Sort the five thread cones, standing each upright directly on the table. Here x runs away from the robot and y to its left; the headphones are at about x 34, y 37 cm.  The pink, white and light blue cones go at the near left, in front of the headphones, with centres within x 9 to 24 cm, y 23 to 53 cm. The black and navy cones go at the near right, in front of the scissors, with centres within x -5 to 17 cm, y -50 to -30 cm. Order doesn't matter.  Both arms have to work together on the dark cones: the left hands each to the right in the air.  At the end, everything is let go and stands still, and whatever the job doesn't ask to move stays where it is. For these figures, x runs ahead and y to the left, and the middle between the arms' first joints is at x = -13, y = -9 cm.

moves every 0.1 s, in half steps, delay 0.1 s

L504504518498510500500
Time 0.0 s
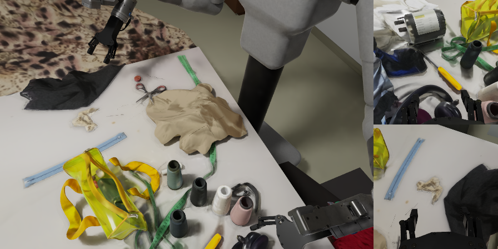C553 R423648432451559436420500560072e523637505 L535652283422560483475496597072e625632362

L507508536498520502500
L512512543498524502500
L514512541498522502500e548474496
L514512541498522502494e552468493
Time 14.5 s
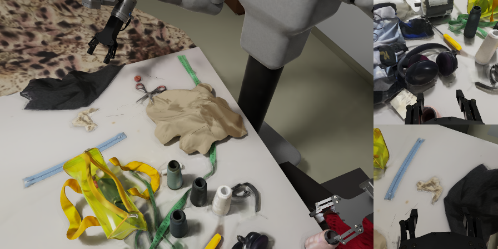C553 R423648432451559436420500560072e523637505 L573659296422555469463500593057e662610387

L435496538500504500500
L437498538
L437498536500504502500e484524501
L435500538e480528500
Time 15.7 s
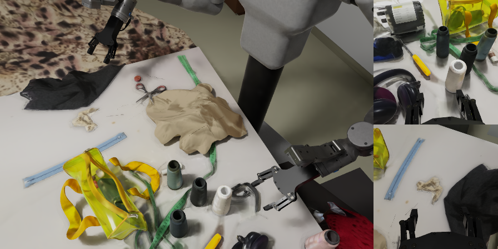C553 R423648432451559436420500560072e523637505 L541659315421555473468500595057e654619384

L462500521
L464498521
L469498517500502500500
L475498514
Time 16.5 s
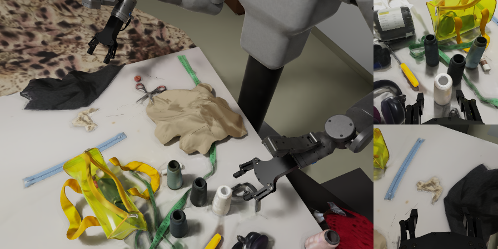C553 R423648432451559436420500560072e523637505 L531659321420555475470500595057e650623382

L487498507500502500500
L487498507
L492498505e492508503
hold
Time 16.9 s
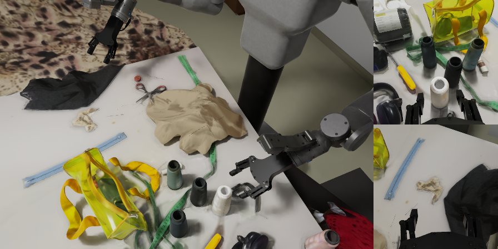C553 R423648432451559436420500560072e523637505 L529659322420555475470500596057e649624382

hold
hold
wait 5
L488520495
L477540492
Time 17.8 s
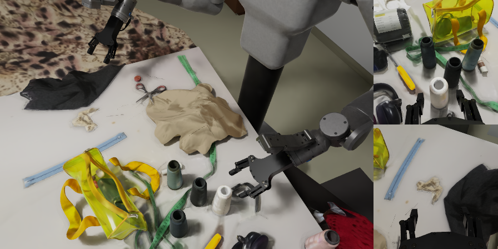C553 R423648432451559436420500560072e523637505 L528659322420555475471500596057e647625382

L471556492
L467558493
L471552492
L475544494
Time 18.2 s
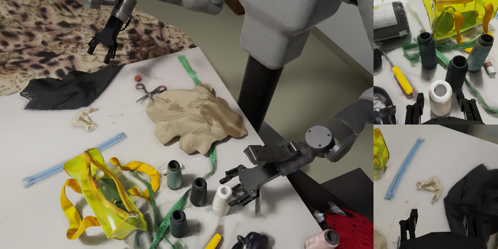C553 R423648432451559436420500560072e523637505 L522669320420555475471500596057e643629380

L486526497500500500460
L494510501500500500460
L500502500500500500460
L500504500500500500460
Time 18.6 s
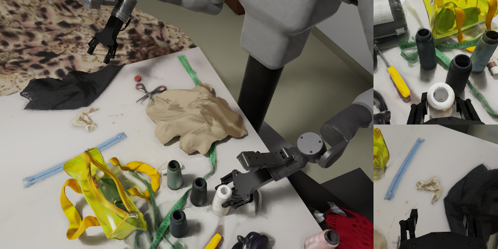C553 R423648432451559436420500560072e523637505 L520673319420555476471500596042e640630378

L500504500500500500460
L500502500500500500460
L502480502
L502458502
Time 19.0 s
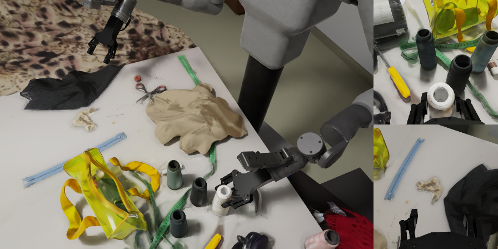C553 R423648432451559436420500560072e523637505 L520673320420555476471500596042e640630378

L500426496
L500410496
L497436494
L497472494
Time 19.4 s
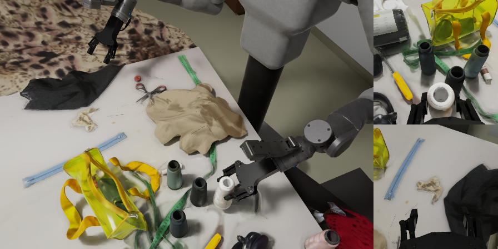C553 R423648432451559436420500560072e523637505 L520662320420556476471499596042e641629377

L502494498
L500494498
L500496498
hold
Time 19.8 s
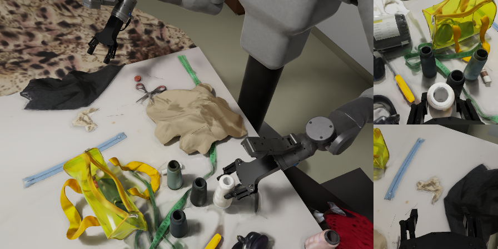C553 R423648432451559436420500560072e523637505 L520659320420555476471500596042e642629377

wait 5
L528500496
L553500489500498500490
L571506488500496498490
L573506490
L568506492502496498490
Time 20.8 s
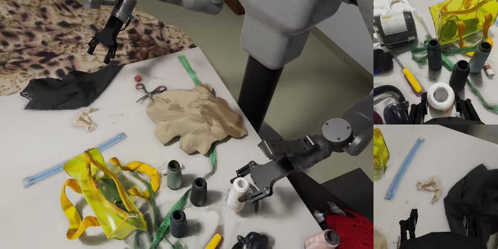C553 R423648432451559436420500560072e523637505 L530658317420554474469500595042e648625381

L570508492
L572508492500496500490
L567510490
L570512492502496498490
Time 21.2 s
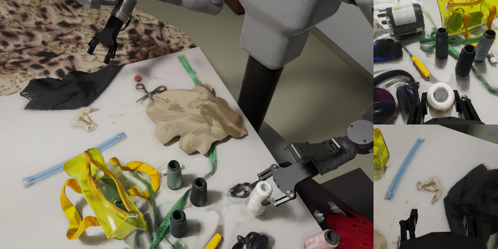C553 R423648432451559436420500560072e523637505 L543658315421554472467501594042e655619387

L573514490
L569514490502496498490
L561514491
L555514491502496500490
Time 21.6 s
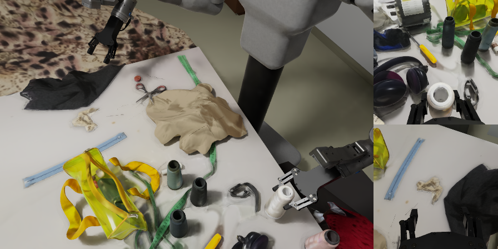C553 R423648432451559436420500560072e523637505 L556660313421554471466501594042e659614393

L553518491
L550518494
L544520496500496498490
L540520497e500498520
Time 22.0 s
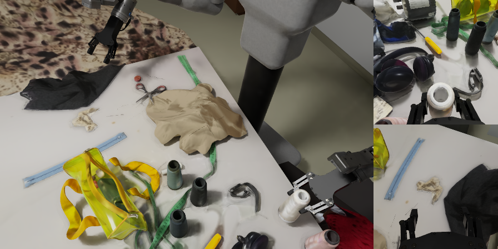C553 R423648432451559436420500560072e523637505 L565662311422554470464501593042e661611397

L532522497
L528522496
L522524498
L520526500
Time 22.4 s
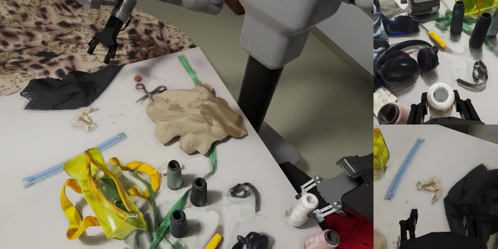C553 R423648432451559436420500560072e523637505 L571665310422554468463501593042e661611399

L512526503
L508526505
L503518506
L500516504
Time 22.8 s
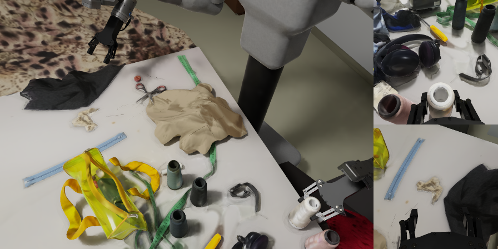C553 R423648432451559436420500560072e523637505 L573669310423555468463501593042e661611399

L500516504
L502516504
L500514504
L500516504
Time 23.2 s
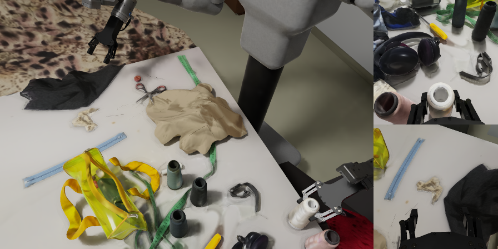C553 R423648432451559436420500560072e523637505 L573672310422555468463501593042e661612399

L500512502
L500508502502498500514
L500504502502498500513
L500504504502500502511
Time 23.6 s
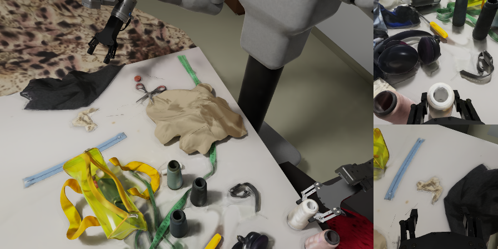C553 R423648432451559436420500560072e523637505 L573673309423555468462501593048e660612399

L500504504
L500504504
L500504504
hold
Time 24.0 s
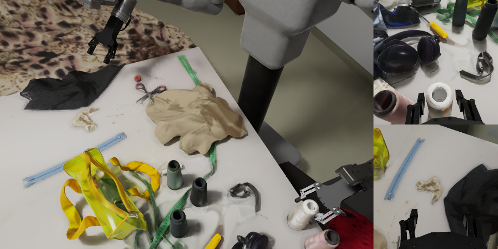C553 R423648432451559436420500560072e523637505 L573673310422554468462500593054e660612399

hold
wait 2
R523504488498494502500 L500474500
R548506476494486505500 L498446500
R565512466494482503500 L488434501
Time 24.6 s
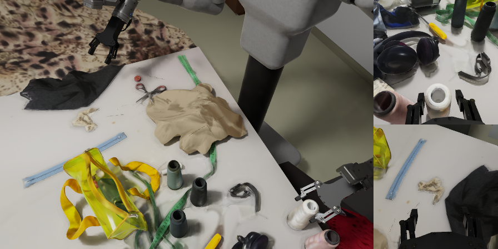C553 R424648431452558435420500559072e524637505 L573672310422554469462499593054e660612399

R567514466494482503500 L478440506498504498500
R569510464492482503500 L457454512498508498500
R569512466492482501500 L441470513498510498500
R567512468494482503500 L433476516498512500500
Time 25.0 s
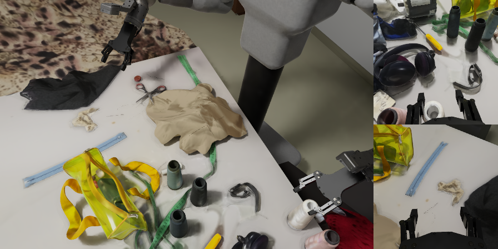C553 R439650424460553425412500547072e534637507 L567660312422555471465500594054e662610398

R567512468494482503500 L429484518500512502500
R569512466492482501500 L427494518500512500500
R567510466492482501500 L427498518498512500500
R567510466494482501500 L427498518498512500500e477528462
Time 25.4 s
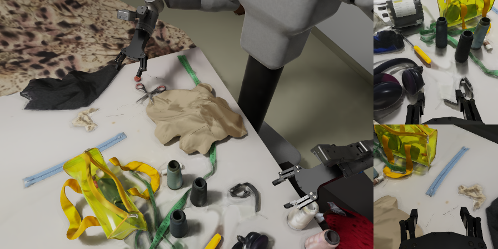C553 R452652417469548418407500536072e541636509 L553658316419555478473500596054e659614390

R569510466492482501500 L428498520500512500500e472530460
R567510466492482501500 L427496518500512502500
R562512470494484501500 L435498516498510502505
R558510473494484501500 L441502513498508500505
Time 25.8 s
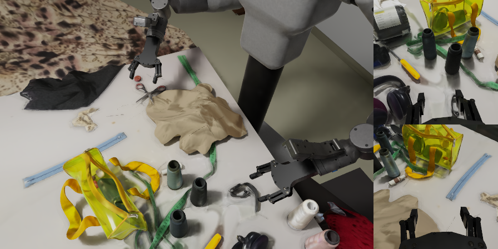C553 R463653411477544413403500525072e546635510 L540658319418555484480500598054e655618383

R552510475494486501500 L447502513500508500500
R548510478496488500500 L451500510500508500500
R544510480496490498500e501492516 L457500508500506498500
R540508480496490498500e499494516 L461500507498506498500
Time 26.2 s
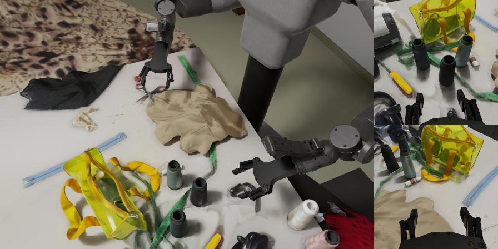C553 R474655405486539409401500515072e548634512 L528659323417554489487499599059e649622375

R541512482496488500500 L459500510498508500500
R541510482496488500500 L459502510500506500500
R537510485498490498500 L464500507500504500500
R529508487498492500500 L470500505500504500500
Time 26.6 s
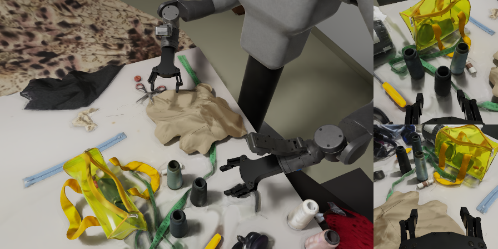C553 R482656401493536407400500507072e549633513 L520659325416554493491500600059e644624370

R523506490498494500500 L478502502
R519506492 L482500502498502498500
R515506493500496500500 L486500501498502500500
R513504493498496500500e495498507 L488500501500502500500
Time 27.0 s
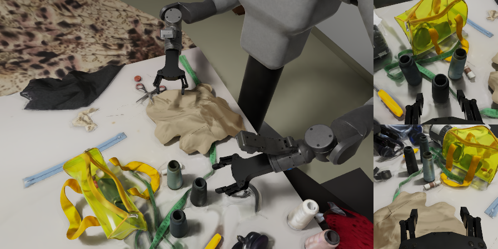C553 R486657399497535407400500504072e549633514 L515659326416554495493500600059e641626368

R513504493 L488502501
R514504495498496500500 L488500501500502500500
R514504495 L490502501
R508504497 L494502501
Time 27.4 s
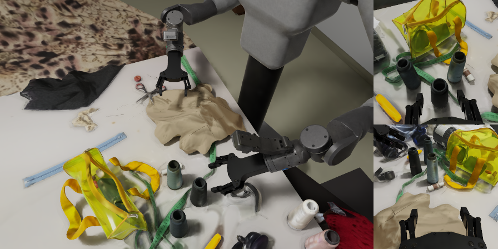C553 R488657398499534406400500501072e549633514 L513659327416554496495500600059e639626366

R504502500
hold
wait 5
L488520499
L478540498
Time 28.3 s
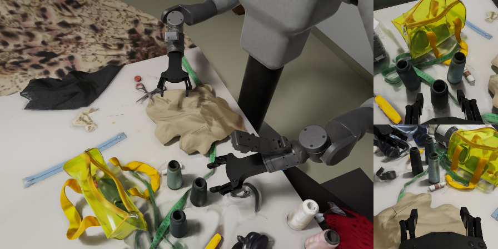C553 R489657398499534406400500501072e549633514 L512659327416554496495500600059e639627366

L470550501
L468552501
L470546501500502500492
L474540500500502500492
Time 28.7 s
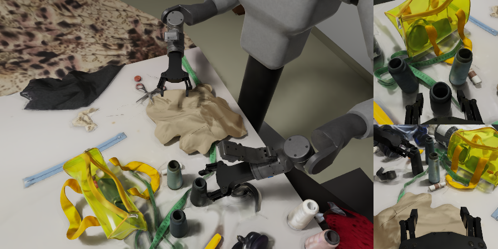C553 R489657398499534406400500501072e549633514 L507670326416554496495500600057e633630366

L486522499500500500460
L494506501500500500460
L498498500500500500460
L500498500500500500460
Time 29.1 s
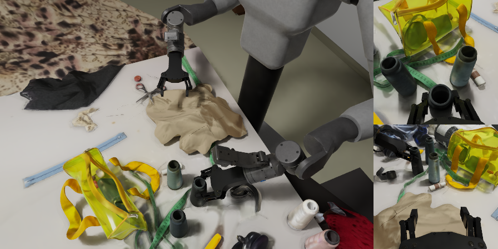C553 R489657398499534406400500501072e549633514 L504674326416555496495500600041e631631365

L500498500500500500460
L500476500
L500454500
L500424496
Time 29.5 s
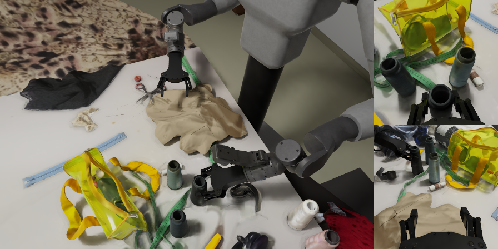C553 R489657398499534406400500501072e549633514 L504671327417555496495499600041e631631365

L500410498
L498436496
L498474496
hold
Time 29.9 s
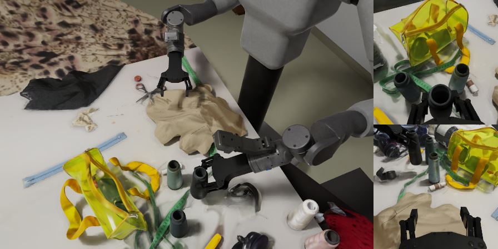C553 R489657398499534406400500501072e549633514 L504659326416555496495500600041e631630363

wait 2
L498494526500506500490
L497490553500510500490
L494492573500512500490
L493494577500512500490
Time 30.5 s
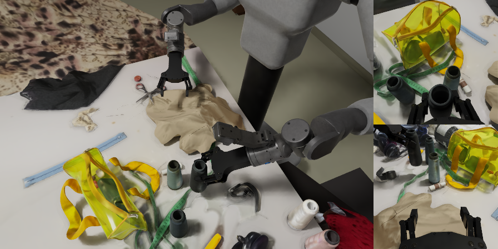C553 R489657398499534406400500501072e549633514 L504657331416555498498500600041e632629363

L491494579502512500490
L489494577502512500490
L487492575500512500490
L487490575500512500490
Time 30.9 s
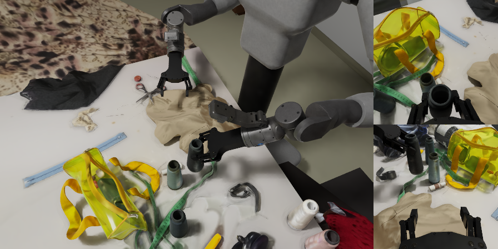C553 R489657398499534406400500501072e549633514 L501655347417555506508500600041e632630365

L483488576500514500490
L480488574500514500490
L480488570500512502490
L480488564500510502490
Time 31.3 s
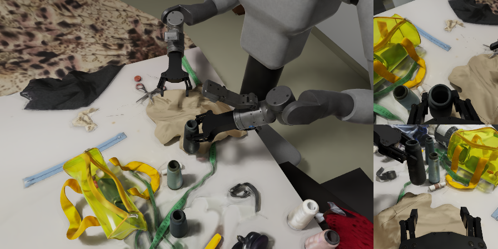C553 R489657398499534406400500501072e549633514 L498653362418555514517500599041e629632365

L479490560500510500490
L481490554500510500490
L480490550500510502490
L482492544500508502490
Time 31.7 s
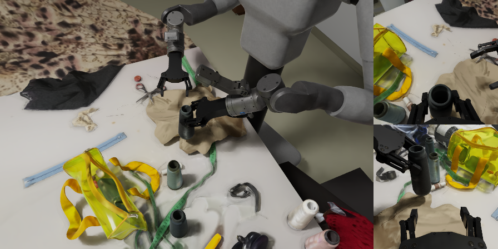C553 R489657398499534406400500501072e549633514 L495652372419555519523500597041e626633366

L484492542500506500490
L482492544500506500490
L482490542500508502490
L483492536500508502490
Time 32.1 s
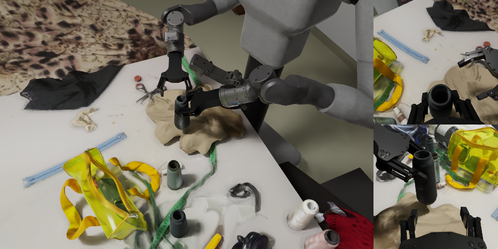C553 R489657398499534406400500501072e549633514 L491650381420555524528500596041e620635366

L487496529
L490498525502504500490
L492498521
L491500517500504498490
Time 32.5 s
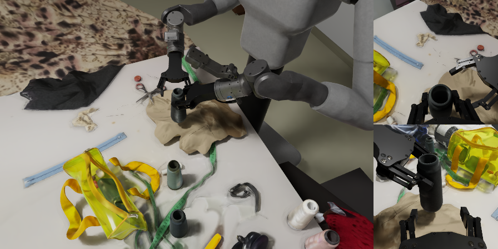C553 R489657398499534406400500501072e549633514 L489649386420554526531500595041e617637366

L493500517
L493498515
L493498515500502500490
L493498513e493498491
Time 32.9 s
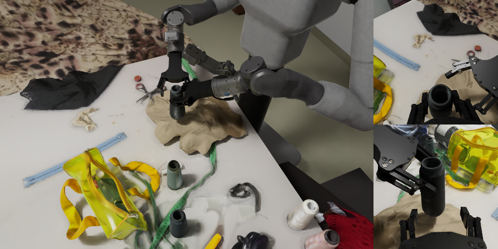C553 R489657398499534406400500501072e549633514 L488649389421555528533500594041e615637366

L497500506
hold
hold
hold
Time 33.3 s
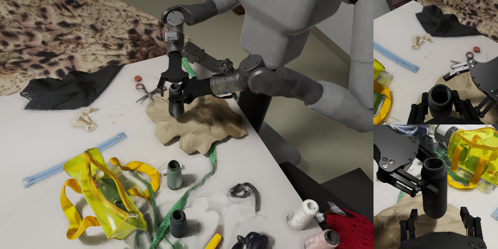C553 R489657398499534406400500501072e549633514 L487648390421555528534500594041e614637365

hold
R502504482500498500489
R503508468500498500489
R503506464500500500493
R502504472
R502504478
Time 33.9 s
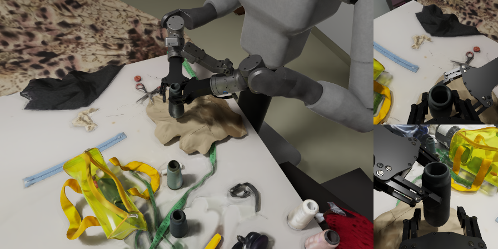C553 R490659393500534406400500500062e547634511 L487648390421555528534500594041e614637365

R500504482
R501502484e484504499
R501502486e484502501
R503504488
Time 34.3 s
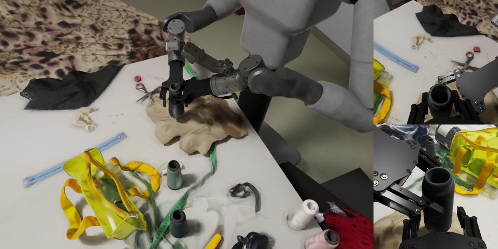C553 R490660389499534406400500501062e546635510 L487648390421555528534500594041e614637365

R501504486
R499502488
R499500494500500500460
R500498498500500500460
